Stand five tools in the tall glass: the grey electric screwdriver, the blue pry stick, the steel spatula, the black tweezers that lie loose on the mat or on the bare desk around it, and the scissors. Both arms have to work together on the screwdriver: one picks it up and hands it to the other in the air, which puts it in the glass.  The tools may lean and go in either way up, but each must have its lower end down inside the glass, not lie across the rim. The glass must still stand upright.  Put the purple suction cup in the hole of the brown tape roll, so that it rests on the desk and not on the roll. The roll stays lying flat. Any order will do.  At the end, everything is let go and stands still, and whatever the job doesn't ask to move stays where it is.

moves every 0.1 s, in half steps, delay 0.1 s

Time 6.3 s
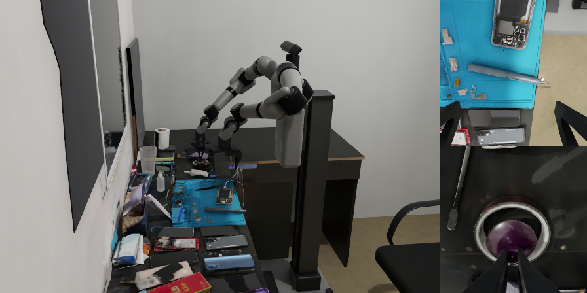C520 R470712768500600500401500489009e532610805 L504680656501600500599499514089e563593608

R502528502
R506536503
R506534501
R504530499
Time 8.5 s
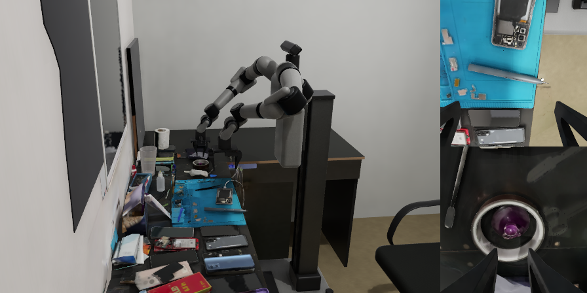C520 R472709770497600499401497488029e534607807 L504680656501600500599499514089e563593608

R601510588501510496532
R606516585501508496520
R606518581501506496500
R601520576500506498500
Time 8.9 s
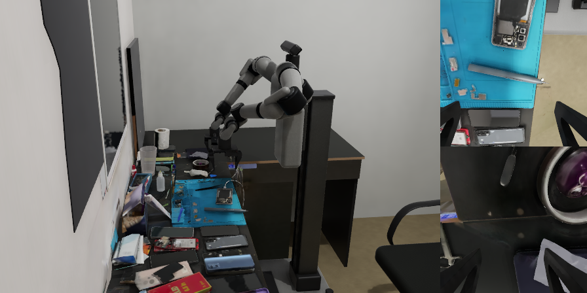C520 R493712788498600500400498493060e546595812 L504680656501600500599499514089e563593608

R597520575500506498500
R579518557500508498500
R563518545501508496500
R533512525
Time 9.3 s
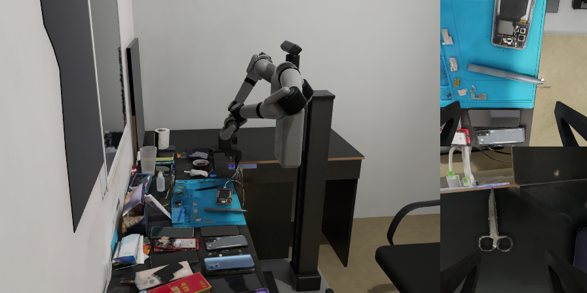C520 R506715799498600500400498496060e551590813 L504680656501600500599499514089e563593608

R515504506
R504500499
R504500499
R504500499
R504500499
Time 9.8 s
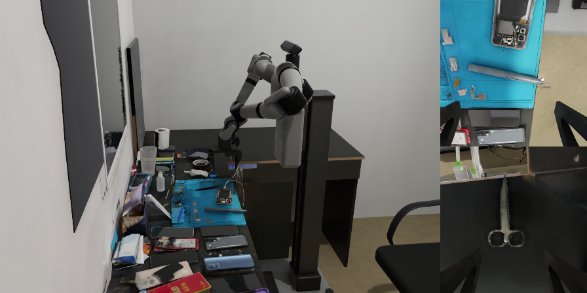C520 R509716801499600501400499497060e552590813 L504680656501600500599499514089e563593608

R504500499
R504500499
hold
hold
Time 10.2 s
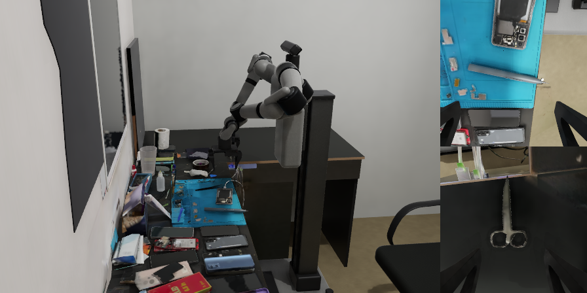C520 R509716801500600500400500498060e552590813 L504680656501600500599499514089e563593608

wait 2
R508518503
R512536504500502502500
R512540502
R507530493
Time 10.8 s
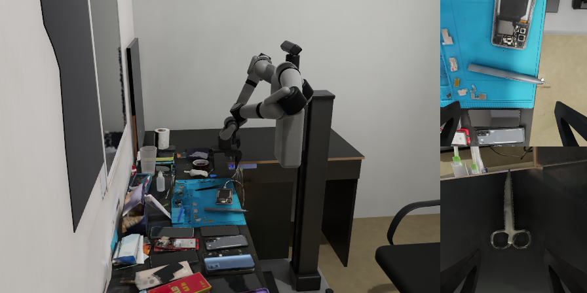C520 R511720802499600501400499499060e551592814 L504680656501600500599499514089e563593608

R499520494
R496518497
R496512497
R494504497
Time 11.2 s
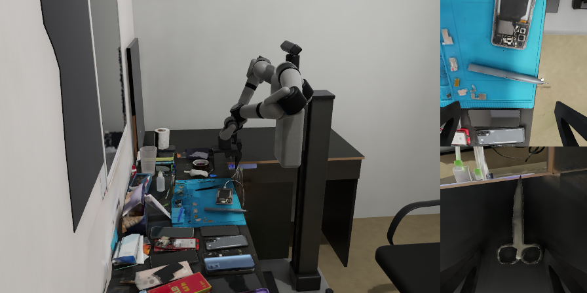C520 R512724802500600500400500499060e550595814 L504680656501600500599499514089e563593608

R492500499
R492500499
R492502499
R492502499500500500460
R494502499500500500460
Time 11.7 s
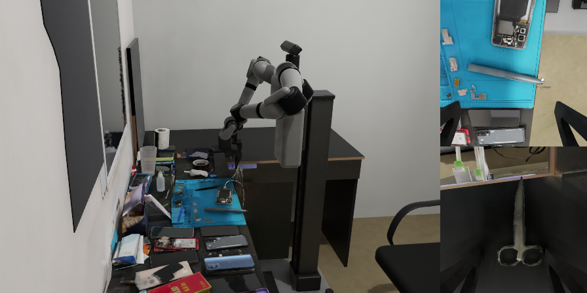C520 R512724802500600500400500499054e550596814 L504680656501600500599499514089e563593608

R494502497500498502460
R496502497500498502460
R498502498498500502460
R498502498498500502460
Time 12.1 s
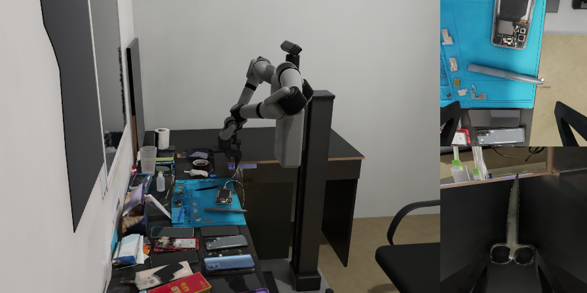C520 R512724802500600500400500499042e550596814 L504680656501600500599499514089e563593608

R496502497
R496502497
R498502498
hold
R496502497
R496502497
R498502498
R498502498
R496502497
R495468493497500496490 L499508538505514511500
R493434489493502491490 L498514576511530522500
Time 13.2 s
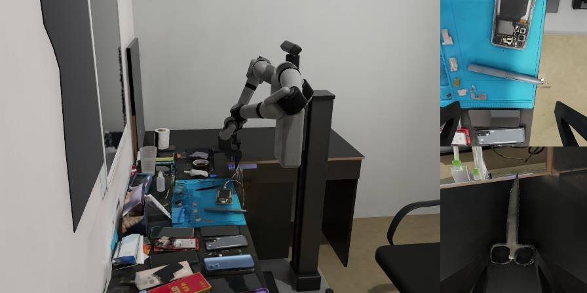C520 R512724802500600499400500499042e550595814 L503681656500600499599500513089e562594609

R488430440481508477490 L502522621518546529460
R485448401472512466490 L503526633520550533460e470526512
R478466360465510461490 L502526639522552535460e459528519
R479472350465508463490 L492520634519550537477
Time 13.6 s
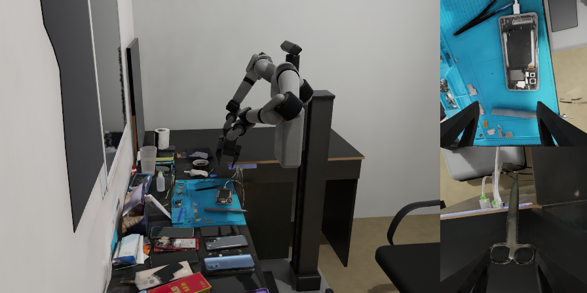C520 R511713789518597485402519505042e550592813 L505686679482597514597520484046e559599610

R483474355468508464490 L483516629519550541492
R486476359468510464490 L498522635520552535500
R486476363468510464490 L505526630518550533500
R489476369470508464490 L501524627518546533500e439552547
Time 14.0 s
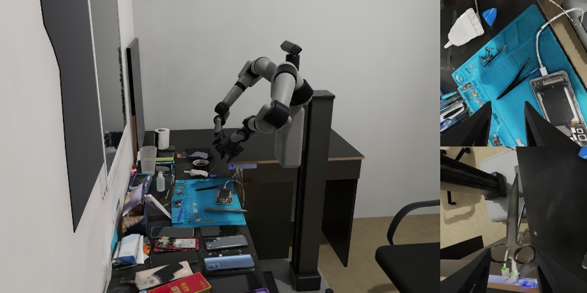C520 R506707757542581459412547504042e540603810 L502690708464585538573551455031e548609616

R494480392476506469490 L504520607517538526500e448542544
R498484411479506475490 L501512587513532522500
R502492454490504487490 L498502548508518513500
R502498486497500494490 L502504516502506502500
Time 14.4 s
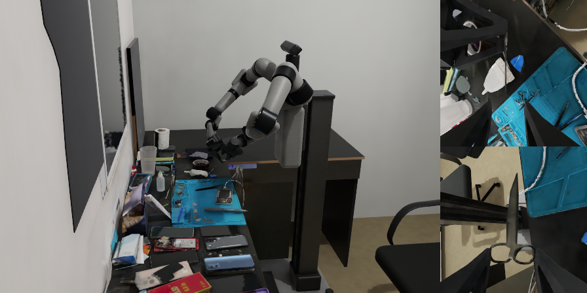C520 R505704740551567447420560500042e534611807 L502692724462576553554565446031e541616622

L503502504
R501498504
hold
hold
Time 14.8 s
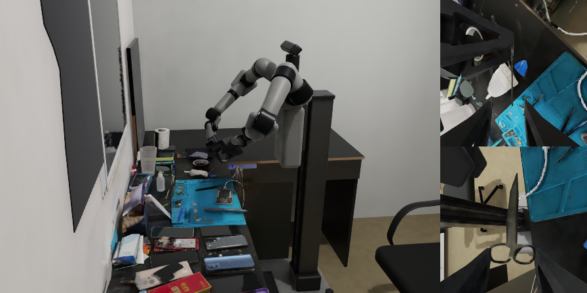C520 R505704739552566446421562500042e533612806 L503692725462575554553565446031e540617623

hold
hold
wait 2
L491516505502502498500
L482530512504504497500
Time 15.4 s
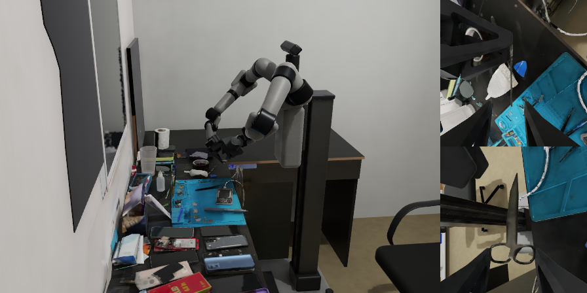C520 R505704739553566446422562499042e533612806 L503693725463575554553565446031e540618623

L476536517504504497500
L479530523504504497500
L489516519504502497469
L495502509504500499469
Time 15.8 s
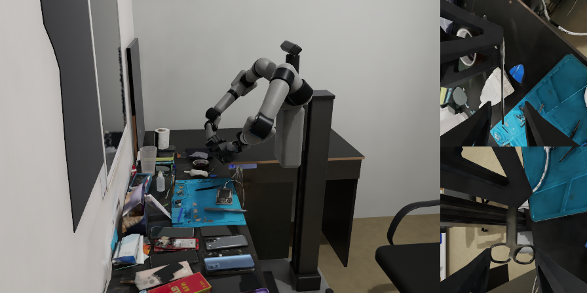C520 R505704739553566446422562499042e533612806 L499701728466576556553564445016e538622626

L497496506502500500484
hold
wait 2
R500502500500500502519
R500502500500500502519
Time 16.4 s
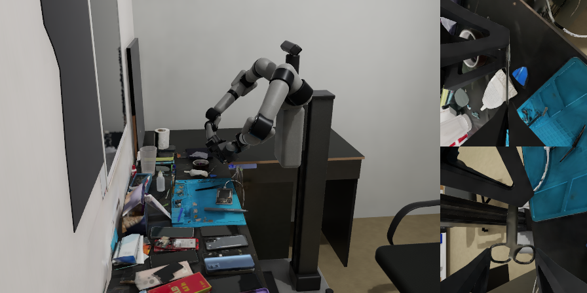C520 R506704739553566446422563499043e533612806 L498700728466575557553565446001e538623627

R500500500500500500526
R500500500500500500513
R500500500500500500506
hold
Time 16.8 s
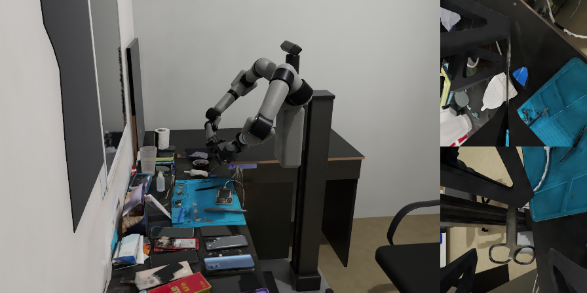C520 R506704739553566446422563499068e534612807 L498700729466575557553565446001e538623627

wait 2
R488486513500500502500
R477470525
R459462523494500517481 L501506490510490487499
R451462508490500533481 L501512480518478474499
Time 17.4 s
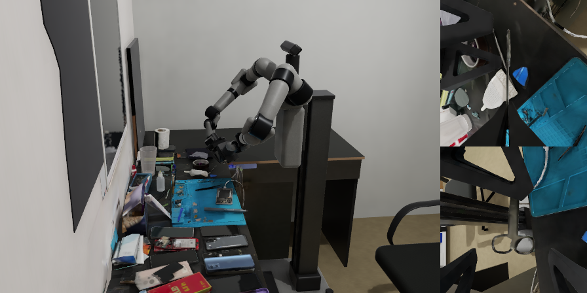C520 R503701742552566446420561499064e534610807 L498700729467575558555565447001e538623626

R450474479484500546471 L480514453523470465499
R445482456481500556482 L460508438526466459499
R436488435478500562491 L430504420524462459499
R435494423478498560500 L423506411524464459499
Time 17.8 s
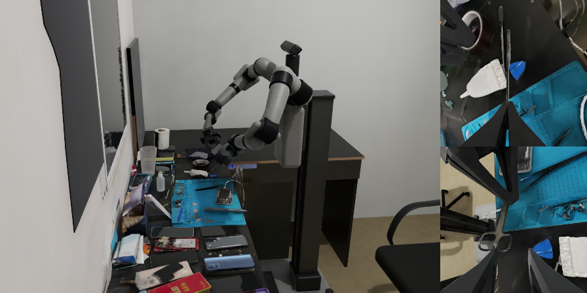C520 R491695736526573437404529493029e537606809 L492701721473572564579554472001e543625622

R430494422480498558500 L427506412523468461499
R430490416479496554500 L429506414521468460499
R440488432482496544500 L442504432518474468499
R450492451485498534500 L457502446515478476499
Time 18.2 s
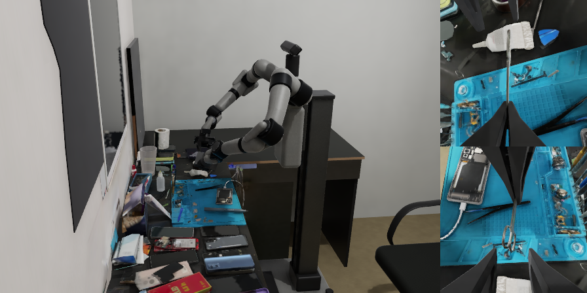C520 R475693719497567426402484490030e535613808 L473700702476567570595530503001e546626619

R473498478493500519500 L485504474510490485499
R490504497 L499506490
hold
hold
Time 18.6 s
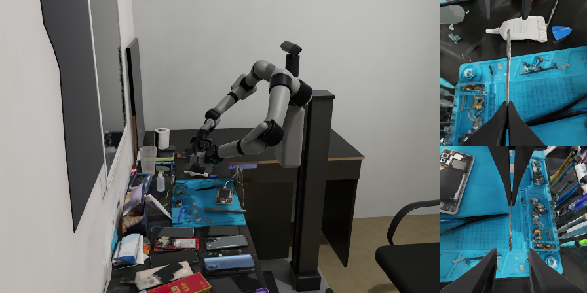C520 R471692717491565424403476491030e534617806 L471701699478566572597523509001e546626619

hold
R498514484
R498528471500500498500
R501534462
R501534462
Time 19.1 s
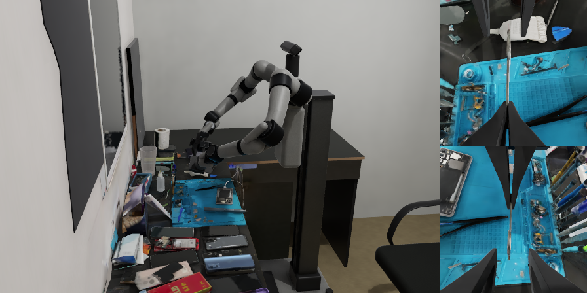C520 R471695713491565424403476490030e532621804 L471701699478566572597523509001e546626619

R501522478502500498470
R501510490502502500470
R502502500502502500484
R499504504
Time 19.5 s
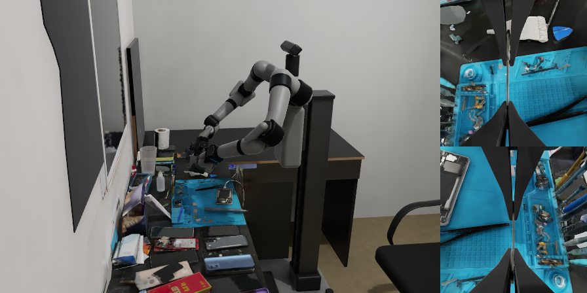C520 R471699709491565424403476491002e531625802 L471701699478566572597523509001e546626619

R499504506
R499504504
R499504504
R501502504
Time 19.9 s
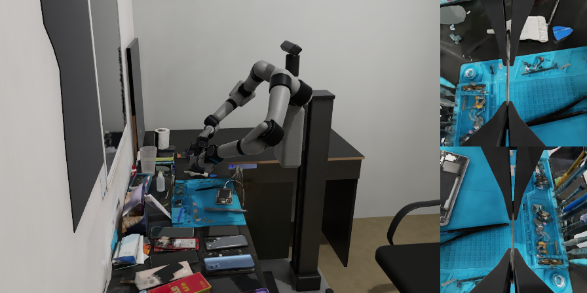C520 R471699709491565424403476491002e531625802 L471701699478566572597523509001e546626619

hold
hold
hold
L500500500498500500528
L500500500498500502528
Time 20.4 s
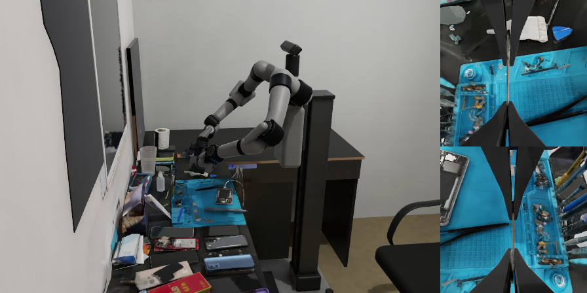C520 R471699709491565425403476491002e531625802 L471701699478566572597523509005e546626619

L500500500500500502520
R501498494
R501498494 L507476477
R501498496 L514452453
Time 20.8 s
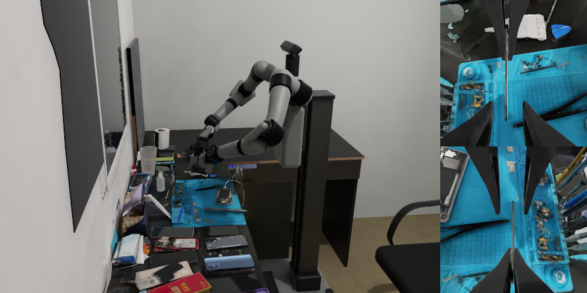C520 R471699710491566425403476491002e531624802 L472701698478566572597523508028e547625618

R479504525511492506498 L506454420485500494500
R458508555523486511498 L495468399469502490500
R431494578536480519498 L481486387469502490496
R413472581543478524498 L475500384473502492500
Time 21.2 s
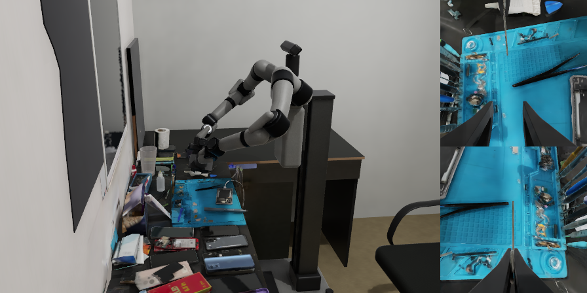C520 R466702719493576435406473479002e529621801 L472694680484577561598518504027e550614613

R400444572547476526498 L468516373475500493500
R400426555547474524498 L470520373477500491500
R403412536545476524498 L466518378479500493500
R404406526543476524498 L463520384477502493500
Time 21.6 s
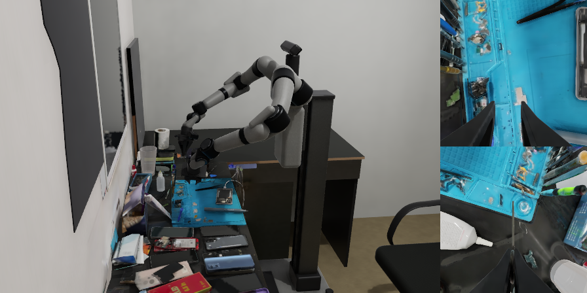C520 R449693732489591460415470456002e524614799 L468699656489587549599512502024e549611613

R407402514541476524498 L463524394477502493500
R408398508540478521498 L463526396479502493500
R407400500540478521498 L466532403475504491500
R402402495542476522498 L469538411469504488500
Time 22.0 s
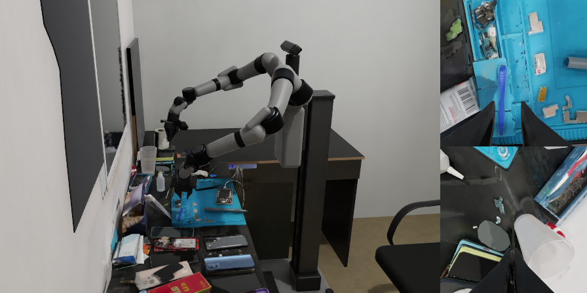C520 R431676738479597487428476435002e516606791 L461704631494595532600506499024e544614616

R402424493542476522498 L481544463477504491500
R400444491540476521498 L489544505487504494500
R420480494530482514498 L492526517
R441508492523486509498 L497512510
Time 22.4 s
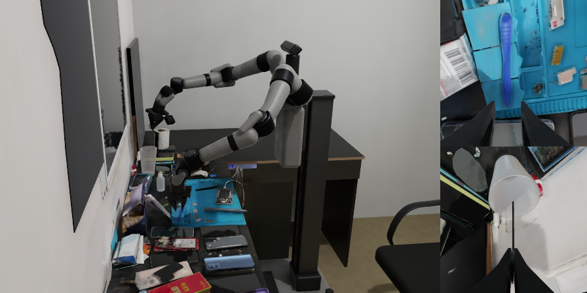C520 R411662740464593512442488419002e508602777 L458711623501598518600500496024e537618621

R471514490509492505498 L500504502
R492504487 L499502496
R499496490 L499502496
R499494494
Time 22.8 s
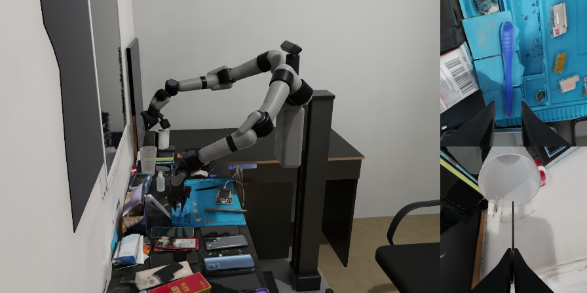C520 R405665740461590518446494416002e504603769 L458712623501599517600500496024e537619622

R499494494
R499494494
R499496494
R499498496
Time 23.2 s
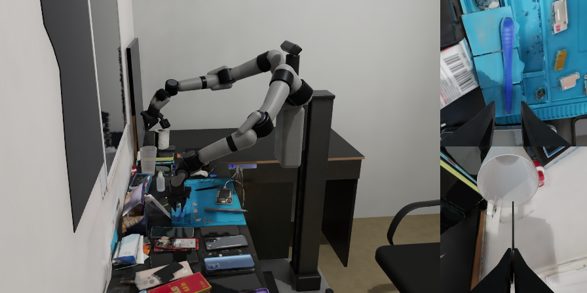C520 R405665740461590518446493416002e504603769 L458712623501599517600500496024e536619622

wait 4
R500524500492516499498 L501518496
R498546500484532498498 L501536492500498500500
R508584499488524496498 L506540499
R518612498497510496498 L503532510
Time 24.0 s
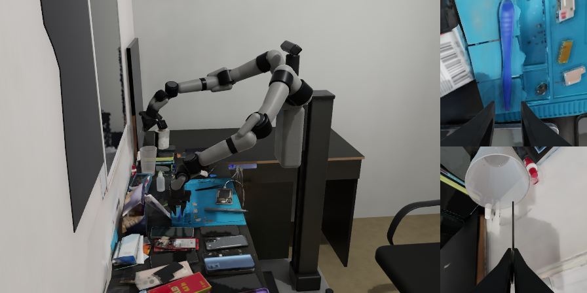C520 R404670739463592515435486425002e504607768 L459718620502599516600498498024e535621624

R510610501 L494518511
R502598502 L495512509
R497570496 L495506507
R496552487 L497504508
